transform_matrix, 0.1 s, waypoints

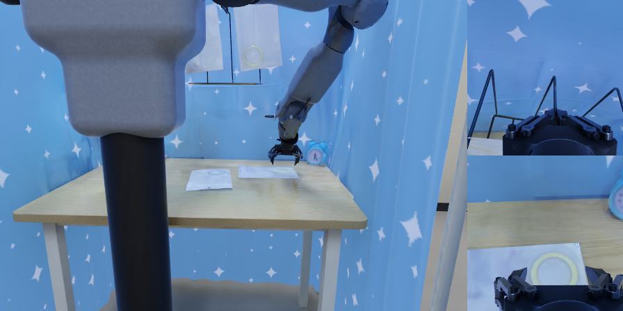R 555 -402 32, 65 -2 -76, -4 -100 -1, 89. L 616 -162 635, 62 -30 -73, -13 -95 27, 5. Camera -609 -239 339, 97 4 -23, 4 -100 0
right matrix: 0.762 -0.038 0.646 0.555 -0.034 -0.999 -0.018 -0.402 0.646 -0.008 -0.763 0.032; gripper: 0.089
left matrix: 0.776 -0.132 0.616 0.616 0.072 -0.953 -0.295 -0.162 0.626 0.274 -0.730 0.635; gripper: 0.005

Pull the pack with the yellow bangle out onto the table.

right matrix: 0.763 -0.037 0.646 0.553 -0.033 -0.999 -0.018 -0.400 0.646 -0.008 -0.763 0.027
left matrix: 0.777 -0.133 0.616 0.616 0.071 -0.953 -0.295 -0.163 0.626 0.273 -0.731 0.635; gripper: 0.000
